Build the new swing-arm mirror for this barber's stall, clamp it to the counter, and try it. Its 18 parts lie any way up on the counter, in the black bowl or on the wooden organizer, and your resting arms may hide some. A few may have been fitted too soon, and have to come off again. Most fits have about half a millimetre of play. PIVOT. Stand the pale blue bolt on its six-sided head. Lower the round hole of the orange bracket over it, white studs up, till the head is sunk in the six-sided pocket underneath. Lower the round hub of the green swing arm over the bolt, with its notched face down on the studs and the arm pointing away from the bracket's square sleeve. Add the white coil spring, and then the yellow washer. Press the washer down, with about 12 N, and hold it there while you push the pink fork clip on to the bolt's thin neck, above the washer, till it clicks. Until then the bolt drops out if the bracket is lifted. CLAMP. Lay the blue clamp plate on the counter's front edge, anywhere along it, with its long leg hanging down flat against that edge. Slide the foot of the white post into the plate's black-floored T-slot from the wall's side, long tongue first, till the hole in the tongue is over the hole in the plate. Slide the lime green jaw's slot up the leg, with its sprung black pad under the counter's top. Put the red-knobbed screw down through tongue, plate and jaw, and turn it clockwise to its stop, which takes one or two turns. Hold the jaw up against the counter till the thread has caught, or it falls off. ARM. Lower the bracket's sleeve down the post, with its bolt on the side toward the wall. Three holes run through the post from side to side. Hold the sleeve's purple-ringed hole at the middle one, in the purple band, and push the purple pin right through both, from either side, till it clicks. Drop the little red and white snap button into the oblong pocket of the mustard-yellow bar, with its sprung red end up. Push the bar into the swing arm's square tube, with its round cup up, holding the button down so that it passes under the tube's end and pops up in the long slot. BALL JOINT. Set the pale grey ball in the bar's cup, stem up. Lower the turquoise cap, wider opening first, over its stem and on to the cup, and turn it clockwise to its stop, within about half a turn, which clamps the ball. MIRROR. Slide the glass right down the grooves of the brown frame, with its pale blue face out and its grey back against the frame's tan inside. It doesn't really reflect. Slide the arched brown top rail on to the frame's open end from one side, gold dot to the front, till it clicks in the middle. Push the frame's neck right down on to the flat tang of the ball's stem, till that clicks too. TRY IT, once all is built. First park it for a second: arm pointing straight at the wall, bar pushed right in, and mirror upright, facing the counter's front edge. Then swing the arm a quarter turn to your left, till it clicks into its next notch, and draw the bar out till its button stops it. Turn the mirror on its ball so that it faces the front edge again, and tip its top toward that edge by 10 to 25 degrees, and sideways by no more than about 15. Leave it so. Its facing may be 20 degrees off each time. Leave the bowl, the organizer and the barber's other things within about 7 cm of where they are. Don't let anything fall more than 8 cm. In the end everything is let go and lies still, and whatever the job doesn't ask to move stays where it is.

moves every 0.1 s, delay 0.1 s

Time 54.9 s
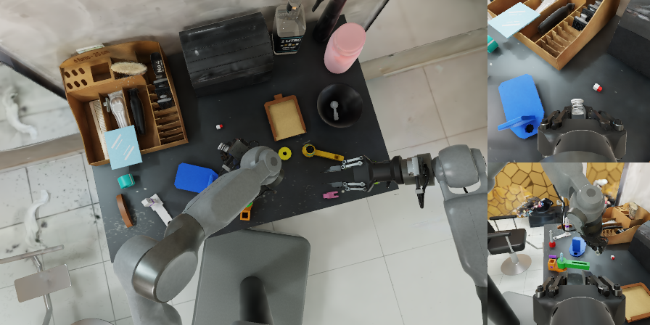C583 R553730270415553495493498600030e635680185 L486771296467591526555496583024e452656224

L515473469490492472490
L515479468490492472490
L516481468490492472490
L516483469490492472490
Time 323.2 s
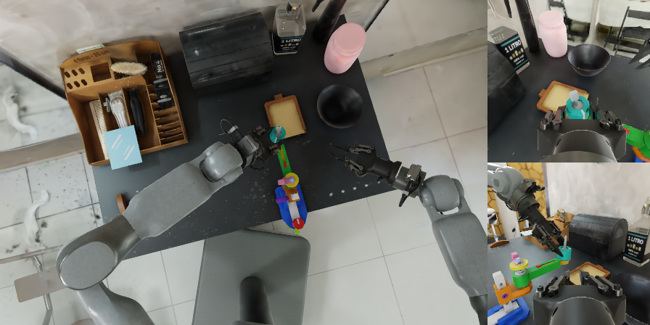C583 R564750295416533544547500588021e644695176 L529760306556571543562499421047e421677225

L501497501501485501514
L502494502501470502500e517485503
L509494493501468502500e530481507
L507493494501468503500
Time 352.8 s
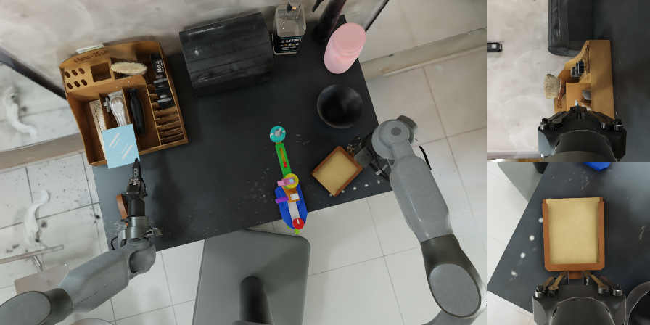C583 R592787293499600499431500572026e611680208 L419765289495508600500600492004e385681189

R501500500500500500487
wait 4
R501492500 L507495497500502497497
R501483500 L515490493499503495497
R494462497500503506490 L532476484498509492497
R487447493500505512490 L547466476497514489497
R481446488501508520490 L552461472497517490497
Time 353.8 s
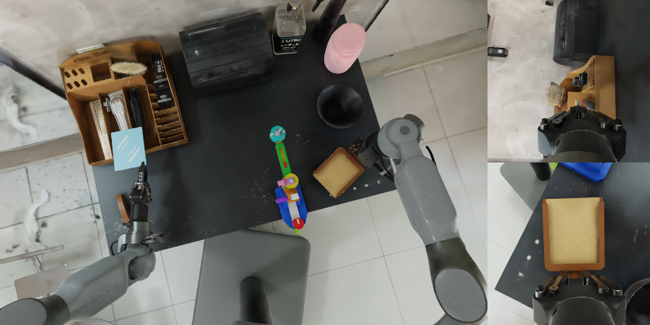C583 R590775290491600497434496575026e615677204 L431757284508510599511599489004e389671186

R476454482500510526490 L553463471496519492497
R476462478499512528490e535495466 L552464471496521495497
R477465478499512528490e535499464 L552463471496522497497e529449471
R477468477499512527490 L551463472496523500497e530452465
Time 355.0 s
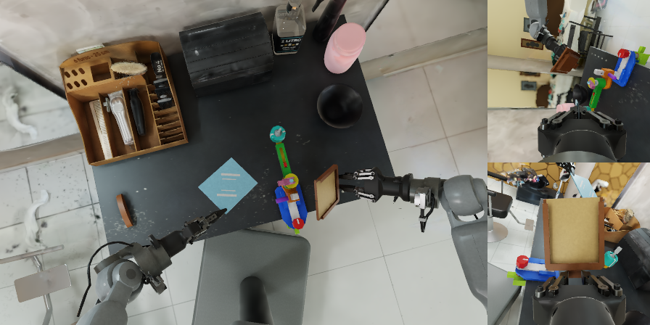C583 R565745269417555513489461591026e645685170 L497715248581541543467591475004e430623149

R498497501 L552465478506523524497e529494469
R499497501 L548468482507519523497e512500475
R499498501 L546468483508517520497
L547473484509516523497
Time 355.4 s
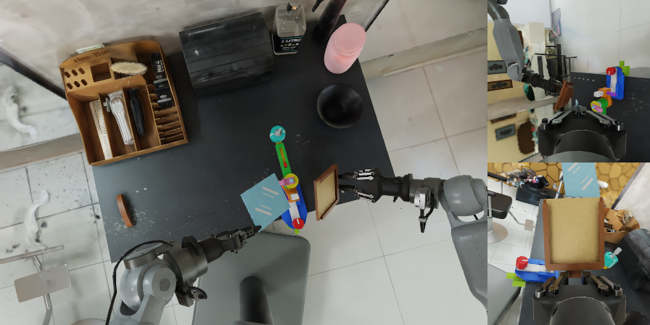C583 R565744269417554513489461591026e645685170 L516704239572565525434575494004e440620140

L551473484510517524497e498499512
L543481490508512517497e500497518
L531491498505507508497
L513498501502503504497
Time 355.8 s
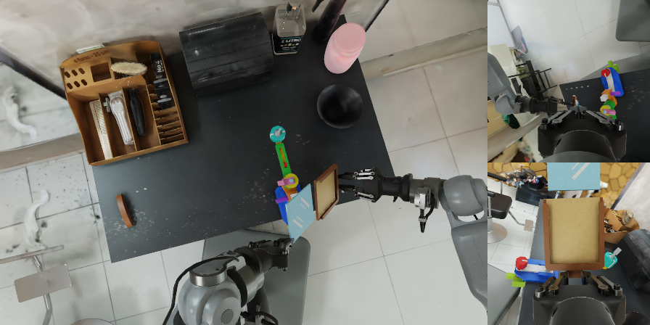C583 R565744269417554513489461591026e645685170 L532698234558579521418556513004e441620142

L504498502e498500506
L500498502e494501504
L501498501
L500498501
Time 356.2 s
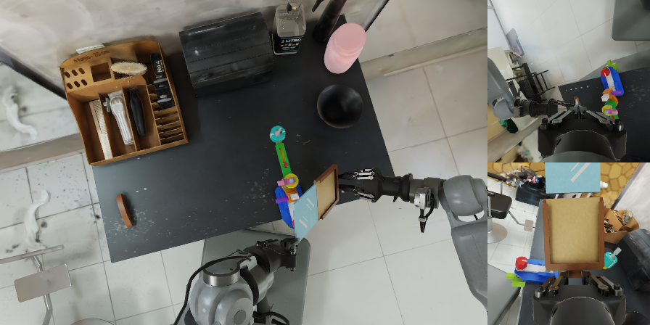C583 R565744269417554513489461591026e645685170 L533698234556580520417555514004e441619144

L500498501
L500498501
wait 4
L504503498504496499497
L508506496508493499497
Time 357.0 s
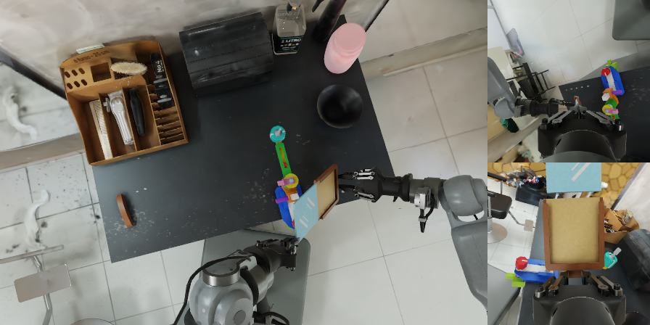C583 R565744269417554513489461591026e645685170 L534697235557578525418556513004e441620144

L509512494506495501497e491503497
L507514499504497501497e484502515
L507513500
L505513500
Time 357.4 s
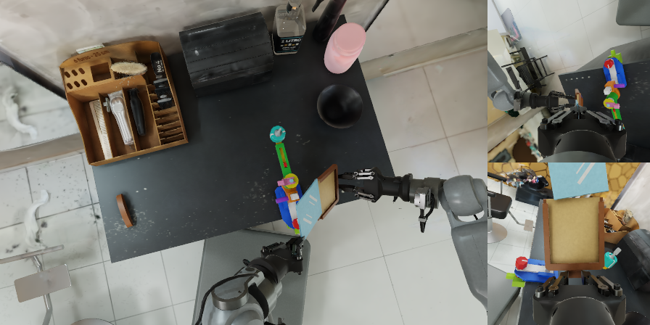C583 R565744269417554513489461591026e645685170 L537701235555576533417555512004e438620144

L501509501e484503522
L498507500e477505524
L500505496
L500505494
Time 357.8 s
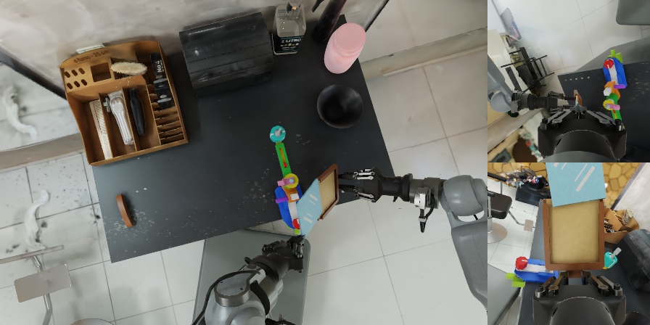C583 R565744269417554513489461591026e645685170 L537703235555576533417555512004e433621150

L500505494e492503507
L500504494e490503508
L501504496
L500503498
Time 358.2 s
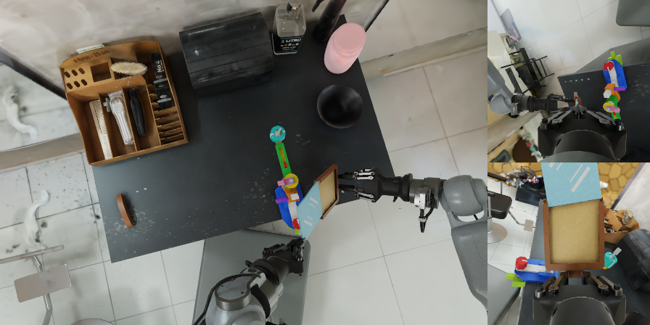C583 R565744269417554513489461591026e645685170 L537704234555576534417555512004e431622151

L500503499
L500502499
L500502498
L500502499
L500502499
L500502499
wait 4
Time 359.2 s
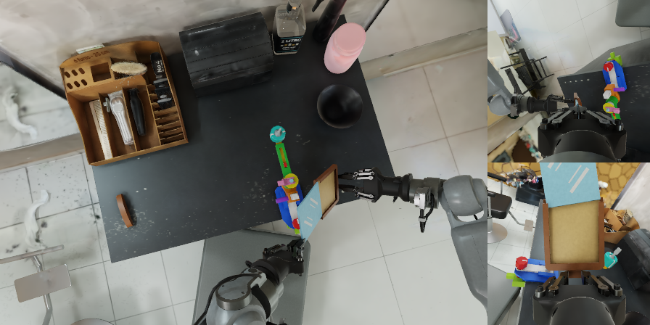C583 R565744269417554513489461591026e645685170 L537705233555577533417555512004e431622152

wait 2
L499499502498501500497
L498498504497503500497
L499498504497503500497
L499499504497502500497
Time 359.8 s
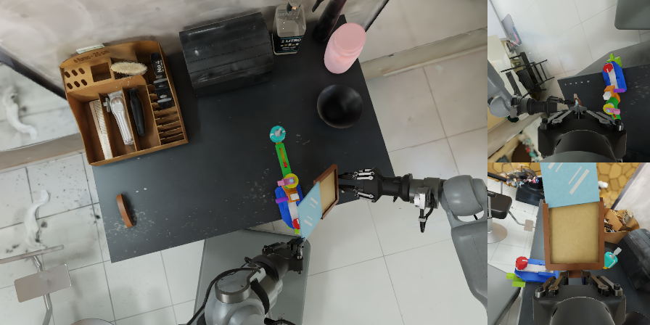C583 R565744269417554513489461591026e645685170 L537704234556578529417555513004e430623155

L499499504497502500497e489505520
L499498504497502499497e487507522
L500499505497502499497
L501500505497502500497
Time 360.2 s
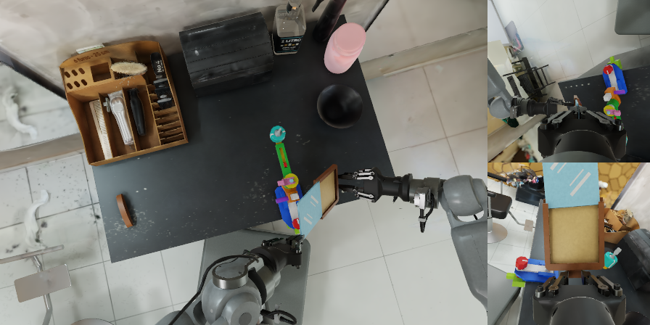C583 R565744269417554513489461591026e645685170 L537704236557578524418556513004e427624161

L501500505497502500497
L501499504e493505514
L502500503e492505514
L503501503
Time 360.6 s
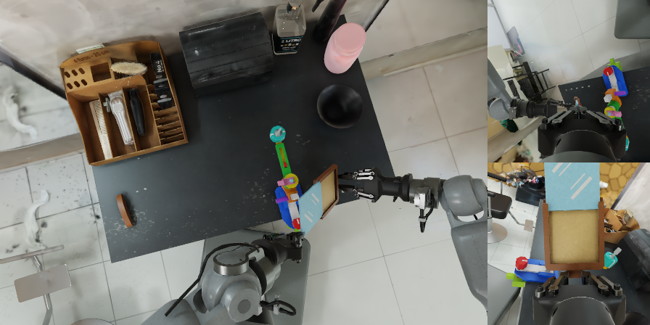C583 R565744269417554513489461591026e645685170 L537705237557579521418556513004e426625166

L503502503
L502501502
L503502503
L503502503e497503510
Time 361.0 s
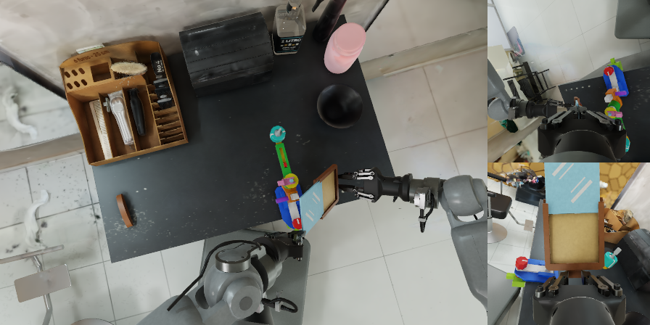C583 R565744269417554513489461591026e645685170 L538706238557579521418556513004e426626168

L503502503e496504511
L503501503
L502500502
L501499501
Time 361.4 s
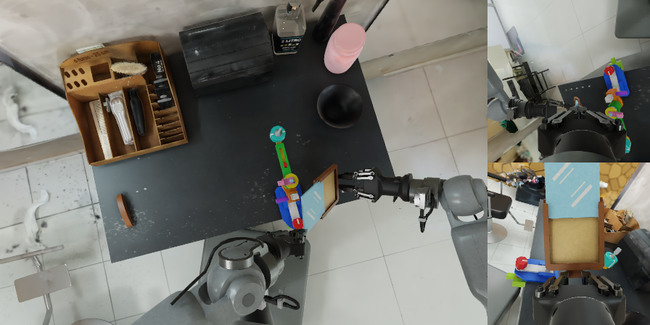C583 R565744269417554513489461591026e645685170 L539707238557579521418556513004e426626171

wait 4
L503503503
L504507505500501499497
L508511507
L510513508
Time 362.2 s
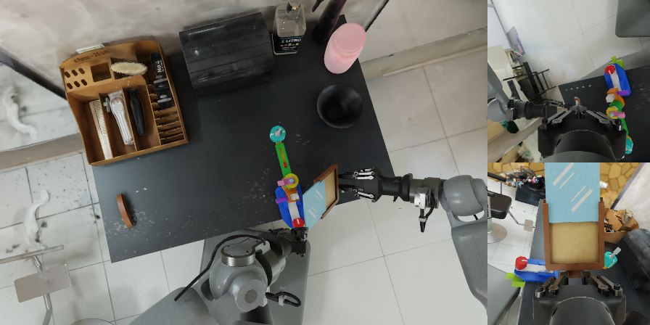C583 R565744269417554514489461591026e645685170 L541710240558579520419556514004e428626174

L511515509
L511514508
L510513507
L509512507
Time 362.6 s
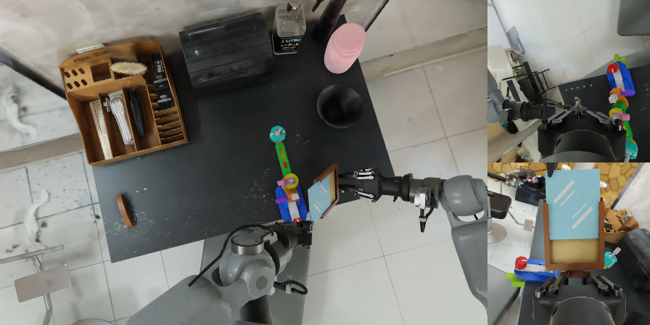C583 R565744269417554514489461591026e645685170 L545715243558579520419556514004e432626180

L507510506e504504515
L506508505e501505514
L504504503
L502502502
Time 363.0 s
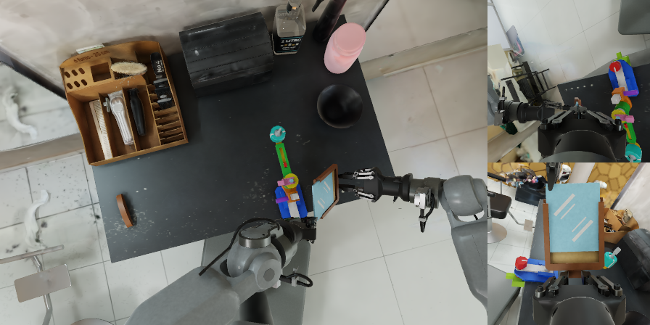C583 R565744269417554514489461591026e645685170 L548719245558579520419557514004e434627184

hold
hold
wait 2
L501500501500500500514
L500500501500500500513
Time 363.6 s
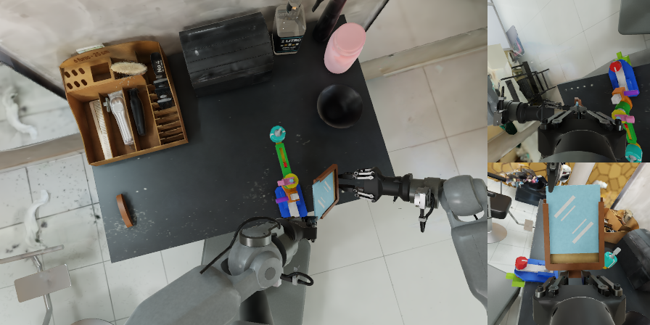C583 R565744269417554514489461591026e645685170 L548719245558579520419557514005e434627185

L500500500500500500510
hold
hold
hold
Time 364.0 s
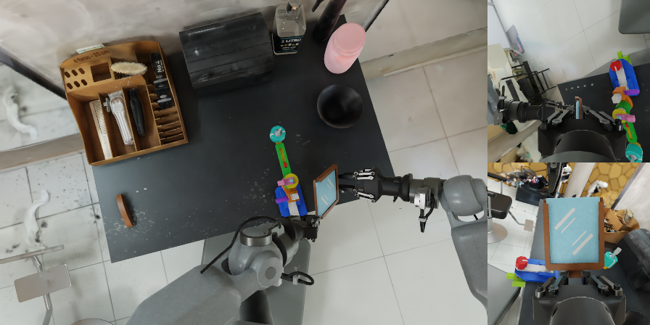C583 R565744269417554513489461591026e645685170 L548719245558579520419557514015e434627184

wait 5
L497497498
L494493496
L488483493
L483476492
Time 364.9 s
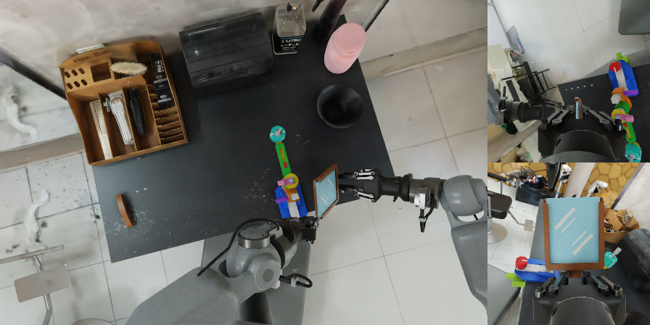C583 R565744269417554513489461591026e645685170 L546716243558579520419556514015e431628181

L465481493500498502527
L448489494499496504527
L439504496498494506519e455518479
L437514498498494507505e457522485
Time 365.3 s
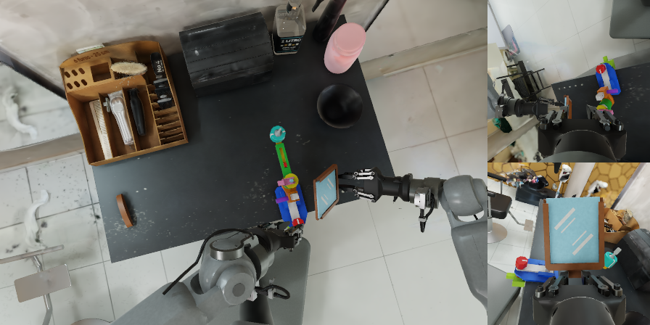C583 R565744269417554513489461591026e645685170 L527711241553582522415552509041e418631172

L437522498498494507500
L438523499498494507500
L438525499497493508500
L438526501497493508500e465530489
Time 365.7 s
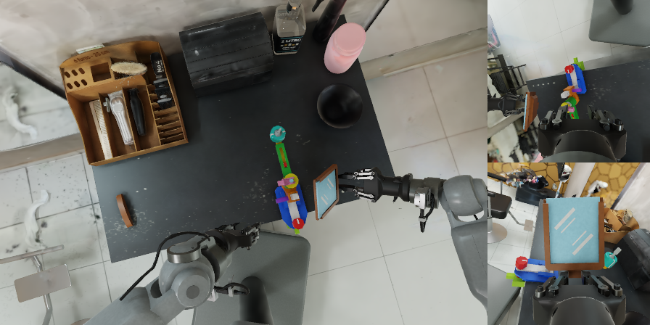C583 R565744269417554513489461591026e645685170 L501721241541588523409542499042e403641166

L439526501498494507500e463536491
L441527500498494506500
L440528500497494507500
L440528500497493507500
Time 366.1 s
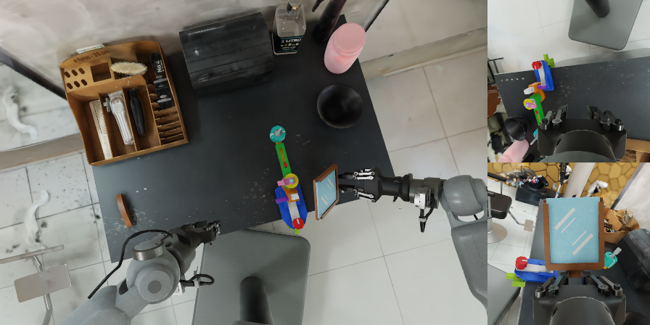C583 R565744269417554513489461591026e645685170 L476732242529593524406532490042e390654162

L440528501498493507500e473542490
L441529501497494507500e474546492
L444530501497494507500
L442530503498493507500
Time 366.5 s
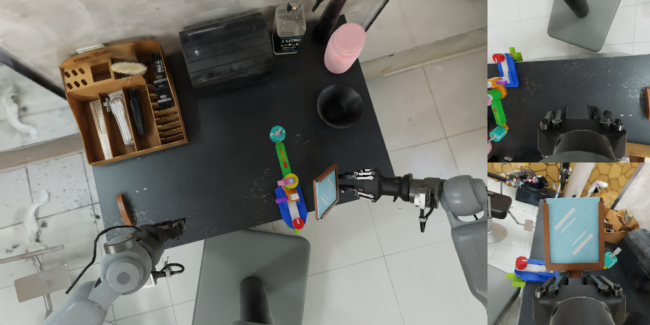C583 R565744269417554513489461591026e645685170 L451744243516596523404520480042e381668157

L442531503498493507500
L442531503497493506500
L442533502497493506500e500500487
L442534503498493507500e502496491
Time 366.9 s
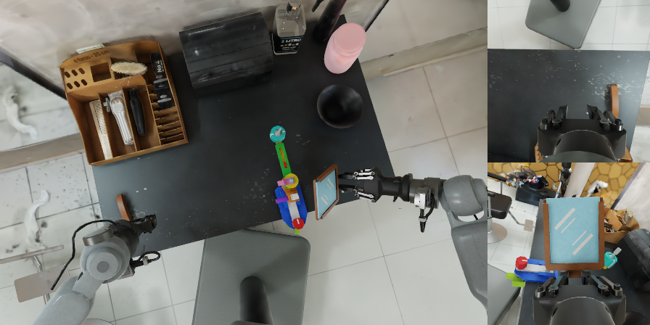C583 R565744269417554513489461591026e645685170 L427757245504598521405510471042e378676152

L444536502497494507500
L447538503497494506500
L465530503498495504500
L482522502499497502500
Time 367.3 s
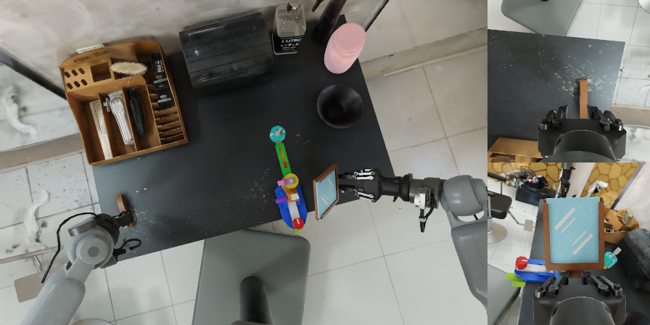C583 R565744269417554513489461591026e645685170 L408771246494598518407500464042e378676151

L493511502e501496504
L497504500e502493502
L497499501
L498500501
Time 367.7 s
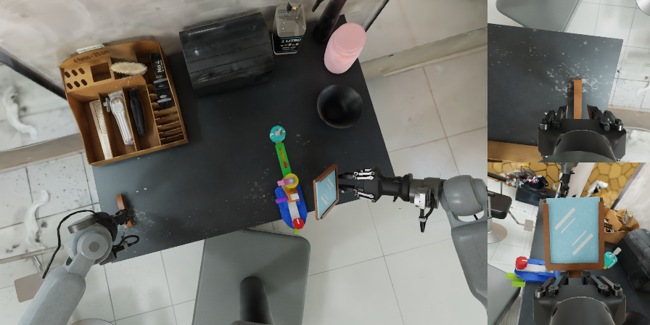C583 R565744269417554513489461591026e645685170 L406773246493598518407500463042e378677152

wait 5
L499507501
L498515502
L499525503
L498531504
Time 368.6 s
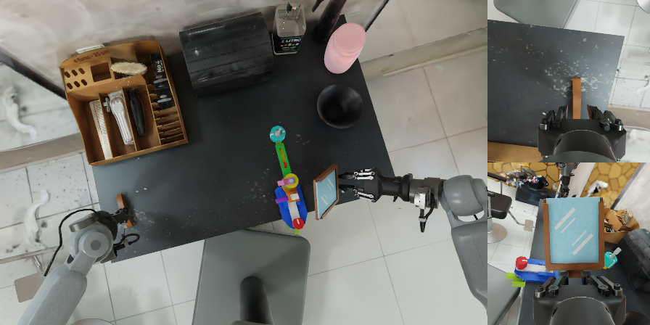C583 R565744269417554513489461591026e645685170 L405778248492598518407500463042e377678154

L499524503e498507511
L500515501e500500509
L499505502
hold
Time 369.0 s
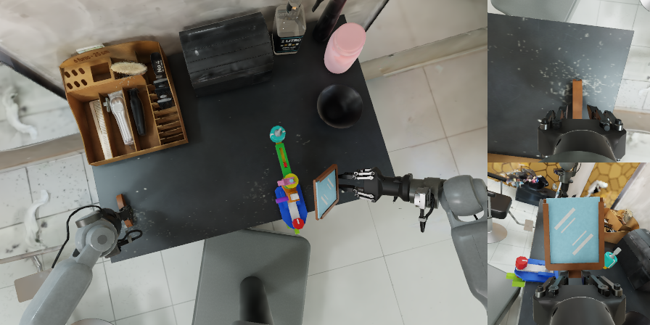C583 R565744269417554513489461591026e645685170 L404786248493598518407500463042e377681157

L501499501500500500465
L501500501500501499465
L501500500500500499476
L500500499500500500490
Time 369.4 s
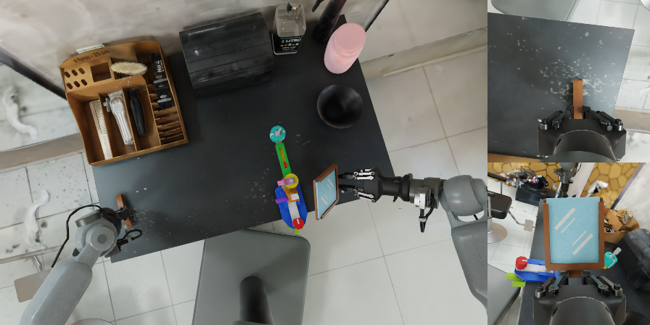C583 R565744269417554513489461591026e645685170 L405785249493598518407501463018e377681157

L501500499499500500490
L501500499499500500490
hold
hold
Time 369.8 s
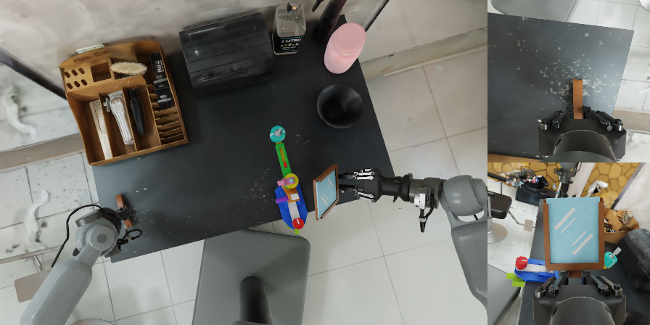C583 R565744269417554513489461591026e645685170 L405785249493598517407500463018e377681157

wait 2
R496493501
R492486503
R482470506
R475458507500499501490
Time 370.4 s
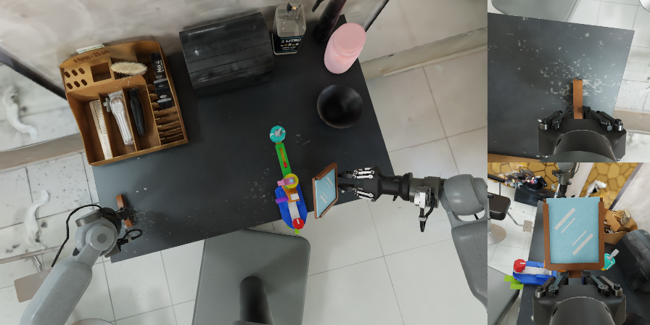C583 R562739271417554514490462592026e644683171 L405785249493598517407500463018e377681157

R478463506
R486477505
R495491502
R498496501
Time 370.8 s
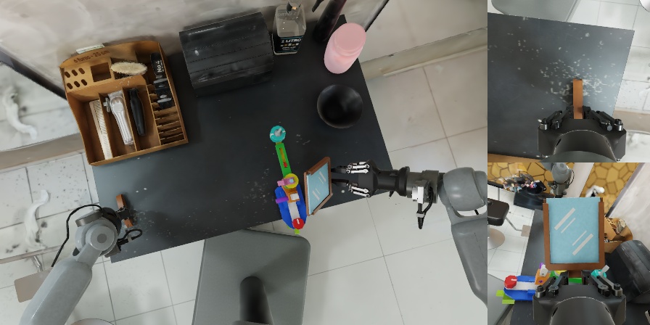C583 R555729272416553513490461592026e642680174 L405785249493598517407500463018e377681157

hold
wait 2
Le504486504
Le509472508
Le513467511
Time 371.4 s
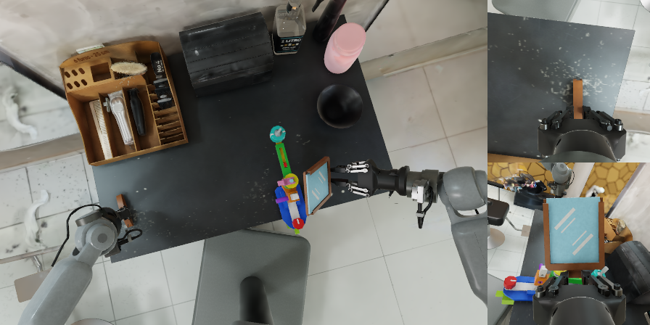C583 R555729272416553513490461591026e641679174 L405785249494598517407500463018e378677159

Le515466513
Le517464515
Le517467515
L502501501
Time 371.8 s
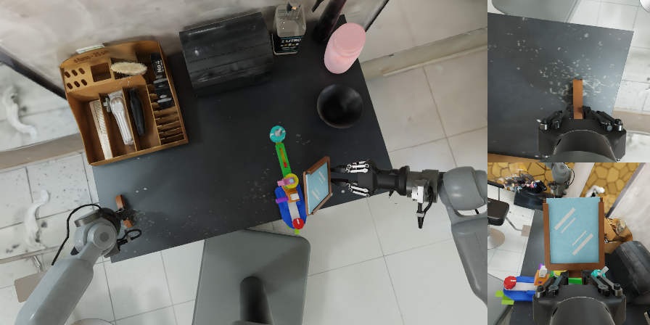C583 R555729272416553513490461591026e641679174 L404785248493598517407500462018e382668162

L502501502
L502500502
L502500501
L502500501
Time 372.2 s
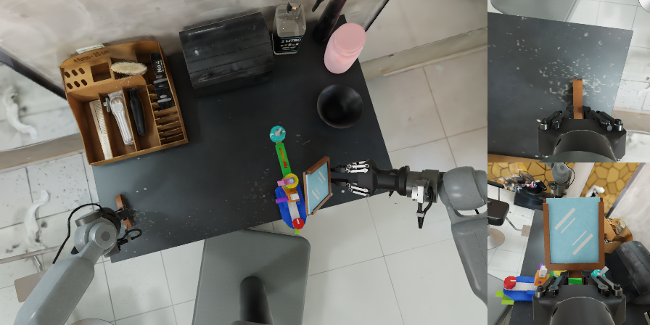C583 R555728272416553513490461591026e641679174 L404785249493598517407500463018e383665163

hold
hold
hold
hold
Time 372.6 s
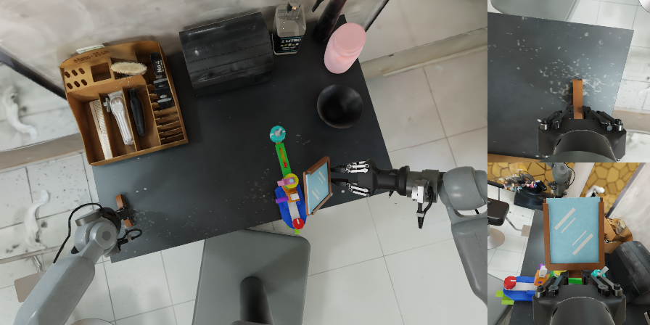C583 R555728272416553513490461591026e641679174 L405785249493598517407500463018e384664164

hold
R511497500500503500490 L500495500
R521495500500506500490 L500491500
R545491499500509500490 L499478503501501501490
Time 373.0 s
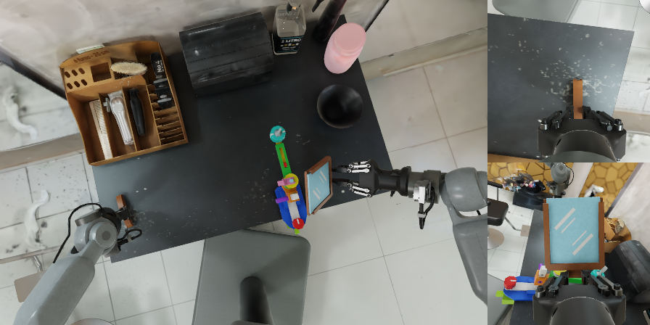C583 R559727273417553516493461592026e643680171 L405784248494598517407500463018e385661163

R563489499500510500490 L499469504
R555490501501510501490 L499459524509505504490e513477490
R537493502501509501490 L499454542516508507490e511482492
R515498499500505500490 L504452549518510508490
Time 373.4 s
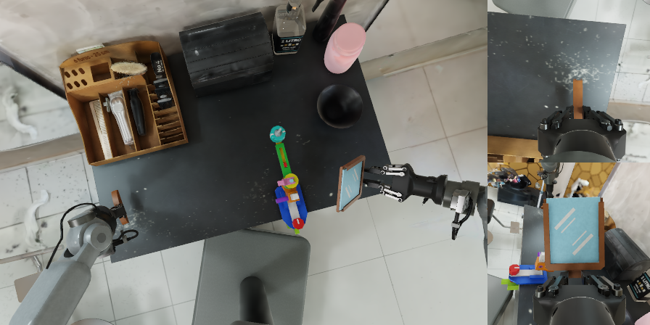C583 R578723272419553526504461592026e647682162 L405770257490596528405499469018e388656160

R505500499 L509452549518511508490
R500502499 L514451548518513507490
R501502500 L518450546517513507490
R501502500 L523449543517514507490e504494499
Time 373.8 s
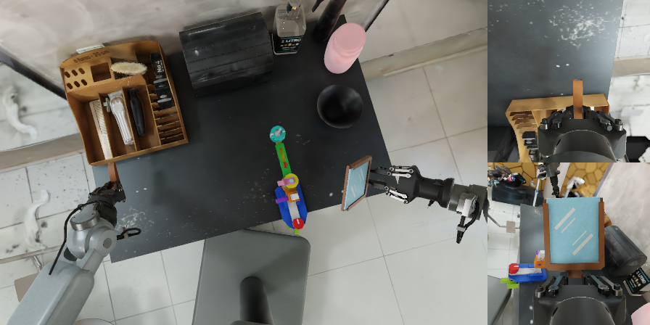C583 R579723272420553527506461592026e648683160 L409751276487585552401495485018e389654159

L527449541517515507490e505493500
L530450535516515508490
L534451531516515507490
L540451527515516507490
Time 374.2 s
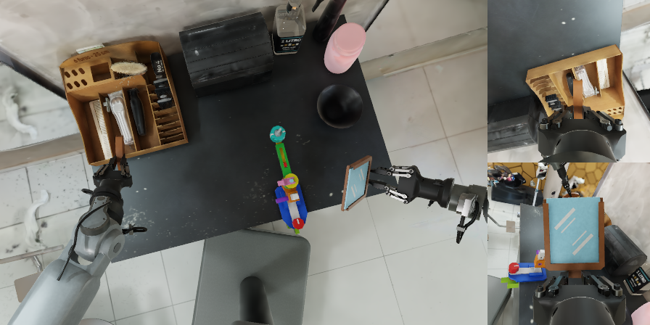C583 R579723272420553528506461592026e648682160 L422730291493569572401486504018e390653159

L543452524514517507490
Re498494501 L547453520514518508490
Re498494501 L548454516514518508490
L552458510513518508490
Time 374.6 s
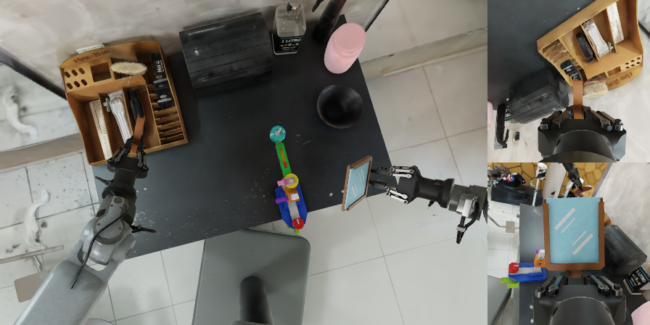C583 R579724272420553528506461592026e648682160 L440712299507553584407473525018e391652160

L554459506513518508490
L557462501512519508490
L558465498512520509490
L559468493511520510490
